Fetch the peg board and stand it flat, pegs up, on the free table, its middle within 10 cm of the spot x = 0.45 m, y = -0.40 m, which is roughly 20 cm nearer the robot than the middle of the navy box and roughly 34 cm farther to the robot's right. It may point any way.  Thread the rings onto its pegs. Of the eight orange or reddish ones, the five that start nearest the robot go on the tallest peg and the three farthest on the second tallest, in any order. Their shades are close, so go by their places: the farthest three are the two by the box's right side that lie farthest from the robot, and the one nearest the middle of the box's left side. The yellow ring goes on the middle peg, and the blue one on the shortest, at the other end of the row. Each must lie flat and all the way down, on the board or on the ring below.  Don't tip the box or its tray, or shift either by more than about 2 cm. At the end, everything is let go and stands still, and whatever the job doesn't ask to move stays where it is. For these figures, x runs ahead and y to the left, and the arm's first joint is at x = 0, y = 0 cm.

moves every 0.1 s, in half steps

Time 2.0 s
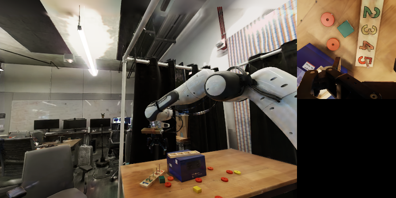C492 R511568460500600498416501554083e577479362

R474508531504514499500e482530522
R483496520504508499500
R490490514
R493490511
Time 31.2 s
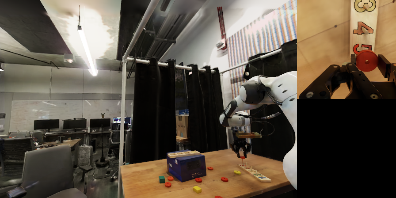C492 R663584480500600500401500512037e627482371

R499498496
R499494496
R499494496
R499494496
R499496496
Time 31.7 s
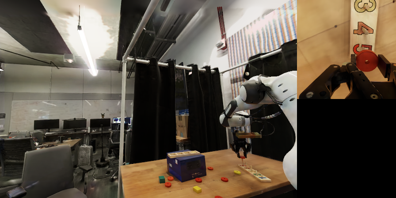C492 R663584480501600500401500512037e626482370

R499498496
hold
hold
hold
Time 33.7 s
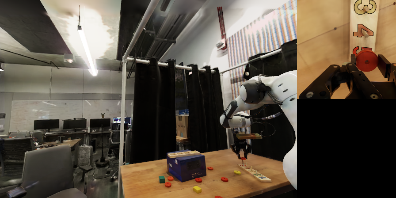C492 R663586479500600500401500512037e626481370

R499502504
R499496504
R499494504
R501492504
R501494504
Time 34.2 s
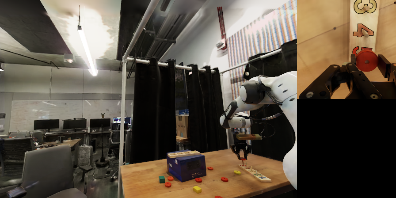C492 R663586479500600500401500512037e627482371

R501494502
hold
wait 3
R499520498
R499540498
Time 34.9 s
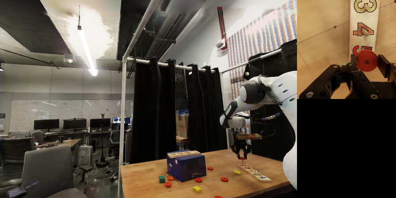C492 R663586479500600500401500512037e627482371

R499558498
R500572500
R501562502
R500548500
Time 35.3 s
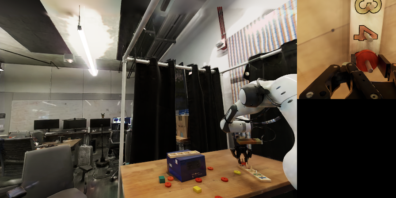C492 R663594479500600499401500512037e628485373

R500530500
R500516500
R500508500502500499516
R499506498502500499516
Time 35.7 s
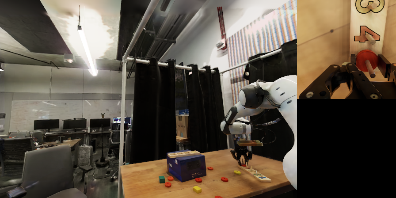C492 R663597479500600499401500512040e628486374

R499502498502500499516
R499496498502500499510
R499470498
R499444498
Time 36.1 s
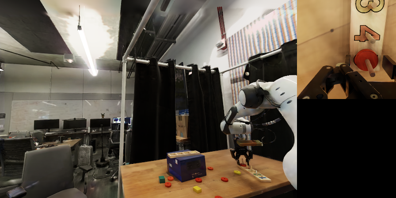C492 R663596480500600499401500512052e628486374

R499420498
R498406492
R481398479
R467396466
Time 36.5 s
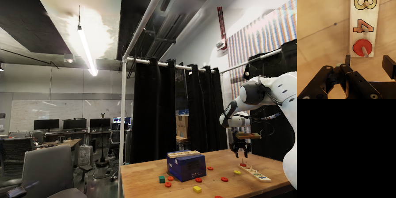C492 R663583481500600501401500512052e627482371

R467426468
R474458470
R484488474
R490506476
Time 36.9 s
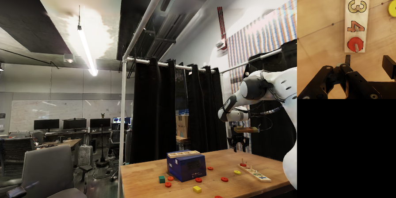C492 R660575479500600501401500511052e625478367

R491508478
R492504481
R493500485
R495496489
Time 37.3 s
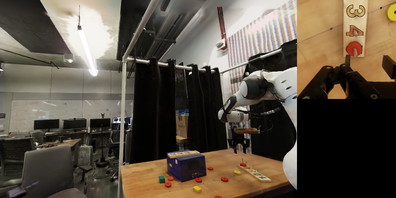C492 R659576477500600500401500511052e625478367

R498494492
R501496496
R504498499
R504502501
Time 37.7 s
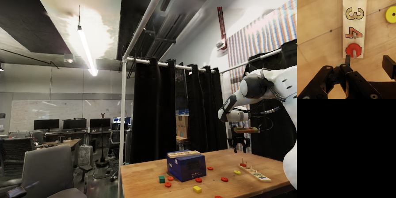C492 R659575476500600500401500512052e624477366

R503502503
R501502504
R499502504
R499502504
R501502504
R501502504
R501502504
R492504502e498500501
R465510494500498500500e487492493
R425520481500494500500e473478481
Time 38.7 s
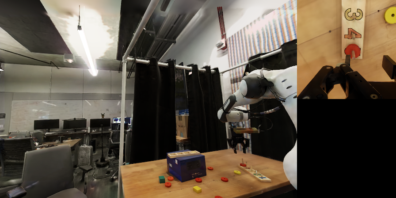C492 R657576476500600499401500511052e623476365

R383528461502490499500e457462463
R348534436502488499500e444448442
R329536406502486499500e439438423
R325536380502484499500e440432406
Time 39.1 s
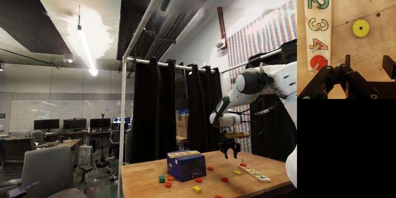C492 R634583470500600498400500504052e616472361

R336536360502484499500e445434396
R356536352504486499500e454438393
R382532354504488499500e466446395
R412524372504490501500e477458406
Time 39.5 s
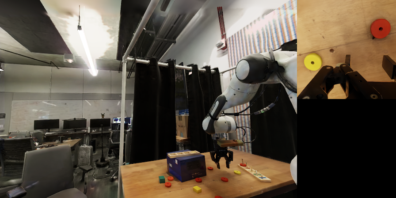C492 R611590451500600498400500496052e609465350

R446512406504494501500e486468427
R476500443e495480449
R494494473
R501492491
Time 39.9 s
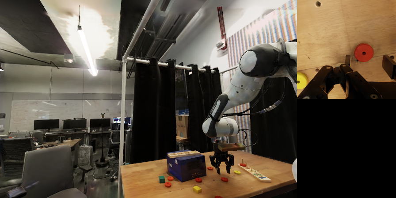C492 R606592442500600498400500493052e608462343

R501492497
R500494500
R500494500
R500496500
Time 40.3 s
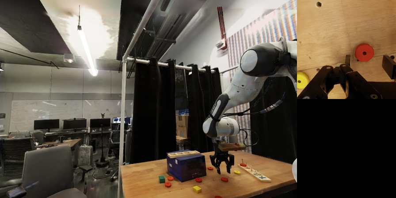C492 R606591442500600499400500494052e608461343

R500496500
hold
hold
hold
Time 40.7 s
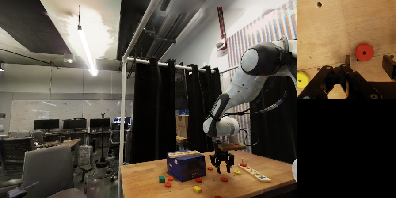C492 R606591442500600500400500494052e608461342

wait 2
R498516501
R498528501
R497538499
R496540501
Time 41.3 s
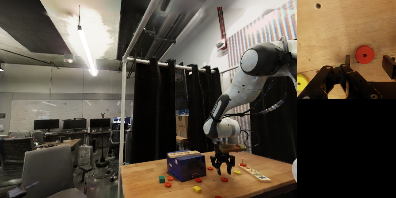C492 R606593441500600500400500494052e608461343

R497538505
R498534507
R496532508
R498528507
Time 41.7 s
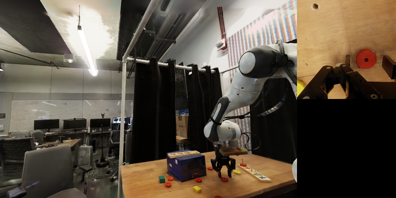C492 R606597441500600500400500494052e608462345

R498526507
R498526507
R498520507
R498516507
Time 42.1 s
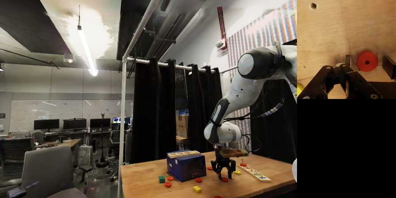C492 R606599441500600500400500494052e608463346

R498512507
R498510507
R498510507
R498510507
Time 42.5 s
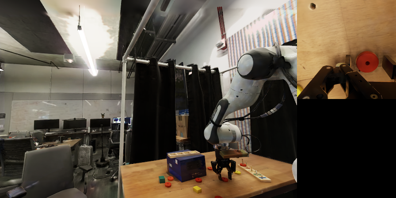C492 R606600441500600500400500494052e608463347

R498508507
R498504507
R498500507
R497498505
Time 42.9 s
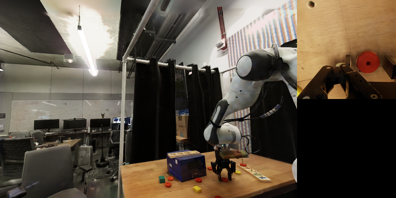C492 R606601442500600500400500494052e607464348

R497498503
hold
hold
hold
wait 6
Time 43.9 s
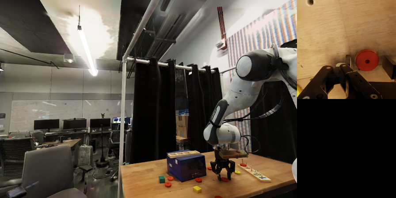C492 R606600442500600500400500494052e607464348

R501500497500500500460
R501500497500500500460
R501500497500500500460
R501502496497500499460
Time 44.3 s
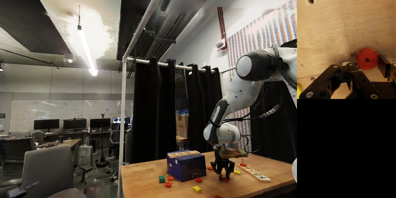C492 R606600443500600501400500494036e607464348

R500486494497500499464
R500470494497500499464
R516440505499500498464
R531412518
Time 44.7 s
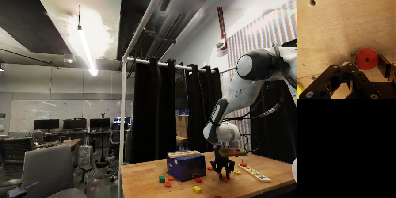C492 R606597443500600499400500495036e608463347

R531420518
R524442511
R515470502
R510488497
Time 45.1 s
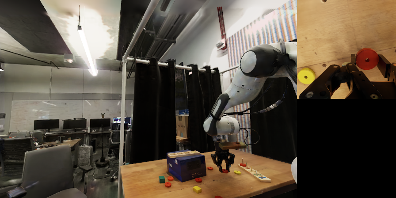C492 R609590445500600500400500496036e608462344

R507492496
R508492498
R506492498
R504492499
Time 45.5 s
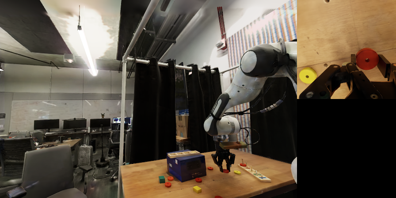C492 R610589445500600500400500495036e608462343

R499494498
hold
hold
hold
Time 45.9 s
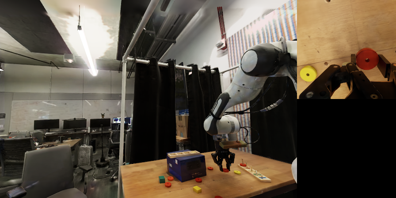C492 R610588445501600500400501494036e608461343

hold
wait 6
R507498510e502502506
R525492532500504500490e506508521
R555484565500506500490e513518542
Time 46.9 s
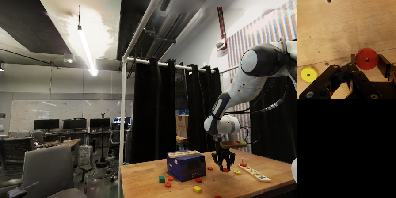C492 R611588445501600500400501495036e609462343

R591478600500510500490e524530570
R625478629498514501490e536546596
R654482645496514501490e549562617
R671490648496514501490e560576626
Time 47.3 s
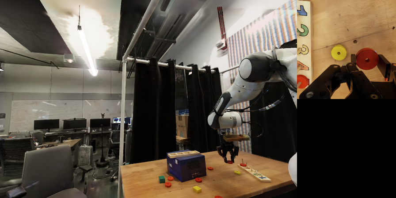C492 R629581459501600501400501503036e613465351

R679496639497514503490e568586626
R674502624497512503490e573590616
R658506604497510503490e571588602
R628508584497508505490e564582585
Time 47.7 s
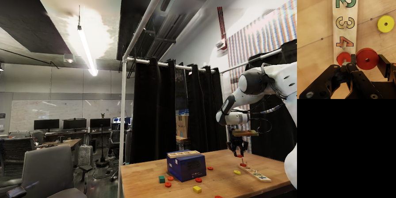C492 R655579473502600501401502512036e621474363

R589512565497504505490e549566564
R546512547e533550546
R515514535
R500512527
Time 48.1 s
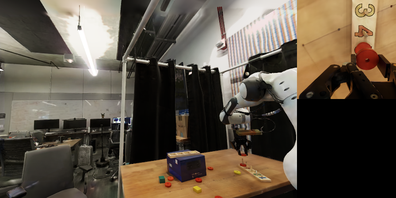C492 R664579478502600500401502514036e625479368

R496510520
R499510517
R498512515
R500512513
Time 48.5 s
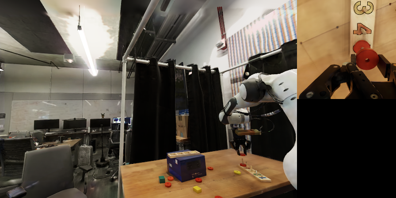C492 R663579479502600499401502513036e626480369

R501510510
R502506506
hold
R496496501
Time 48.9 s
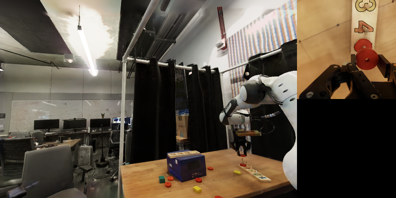C492 R664581480500600499401501512036e627482370

R496496499
R495496497
R497498497
R499498496
R499498496
R499498496
R499498496
R499498496
R499504496
R497510497
R497512497
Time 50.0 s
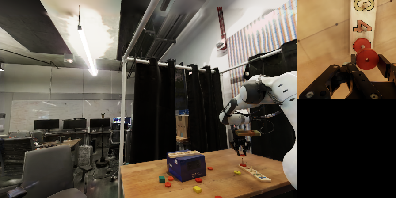C492 R664580480500600499401500512036e627482371

R497518497
R497522499
R498518501
R499516504
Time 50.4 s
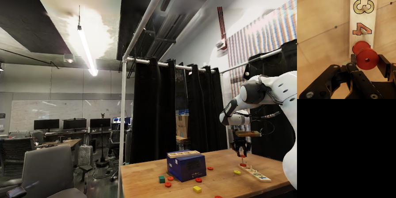C492 R663582479499600498401500512036e627482371

R500512506
R500510508
R500510508
R500510508
R500510508
R502508506
R501506504
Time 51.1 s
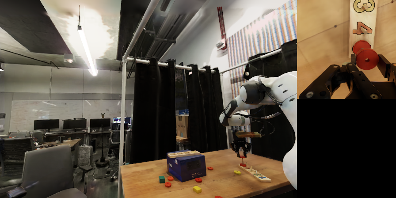C492 R663583480500600499401500512036e627482371

hold
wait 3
R502502499
R501504497
R501508497
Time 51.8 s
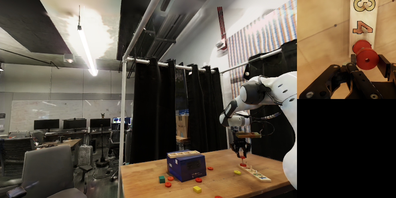C492 R663584480500600500401500512036e627482371

R502510499
R502510499
R502512499
R502508499
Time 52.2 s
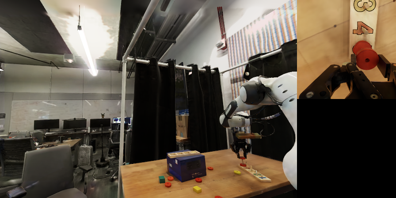C492 R663585480500600500401500512036e627483371

R502506499
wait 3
R502516499
R502532499
R500544500
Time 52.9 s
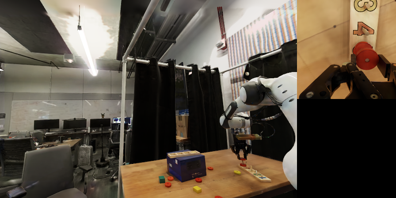C492 R663587480500600500401500512036e627483372

R500550500
R501542502
R501532502
R501518502
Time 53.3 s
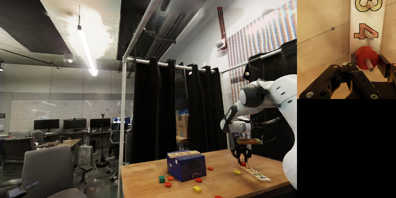C492 R663594480500600500401500512036e628485374

R501510502
R500504500500500500516
R500504500500500500516
R500500500500500500516
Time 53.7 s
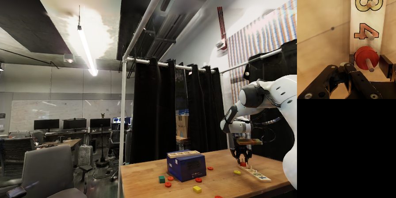C492 R663594480500600500401500512046e628485374

R500494500500500500510
R500450500
R500406500
R496370472
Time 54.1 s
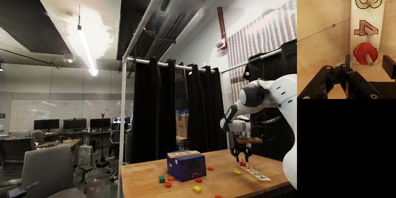C492 R663590481500600501401500512052e627484372

R489348438
R488378433
R488418435
R489460449
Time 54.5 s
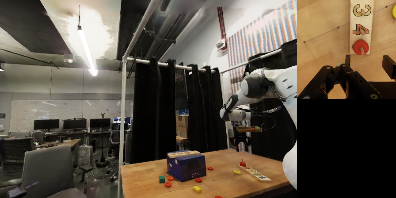C492 R663572477501600502401501513052e625476365

R490488461494500502500
R493498471494500502500
R495498478
R497492482
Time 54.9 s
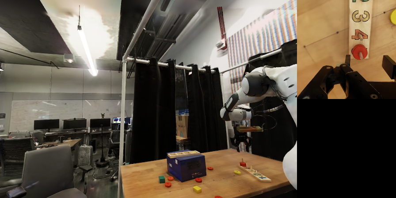C492 R662573474501600501401500513052e624475363

R497490484
R498490486
R498490486
R499494490
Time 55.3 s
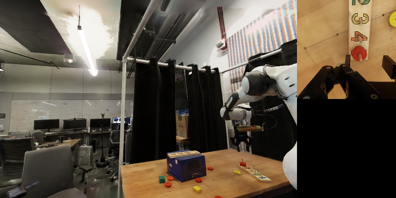C492 R662572473500600500401500513052e624474362

R500498494
hold
hold
hold
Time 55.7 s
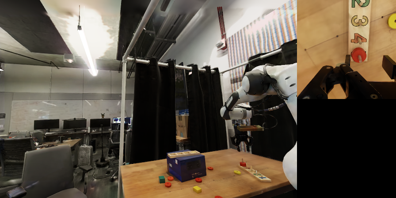C492 R662571472500600500401500513052e624474362

R501502504
R501500504
R501500504
R501500504
R501500504
R501500504
R492502502e498500501
R466502498500496500500e490494495
R428504491500494500500e476482482
R380508476500490500500e458470467
R336508458502488499500e442456447
